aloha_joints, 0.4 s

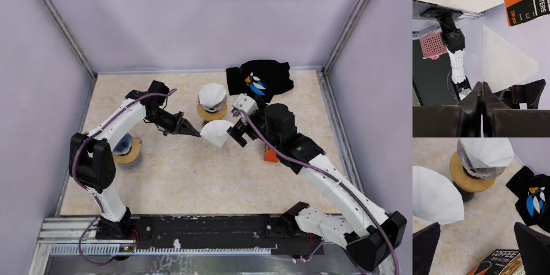R joints 34 58 56 -19 -4 -25, 291 -120 269, 73 57 -37, 68 -64 35, 91. L joints -21 103 85 -61 53 -85, 277 30 203, -20 -79 -59, 89 -40 24, 0. Camera -157 -31 955, 49 3 -87, 0 -100 -4
[-0.363, 1.801, 1.478, -1.064, 0.927, -1.488, 0.00, 0.593, 1.005, 0.974, -0.336, -0.063, -0.435, 0.99]

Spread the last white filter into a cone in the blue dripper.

[-0.232, 1.520, 1.302, -1.037, 0.868, -1.625, 0.00, 0.590, 1.004, 0.959, -0.453, -0.033, -0.461, 1.00]
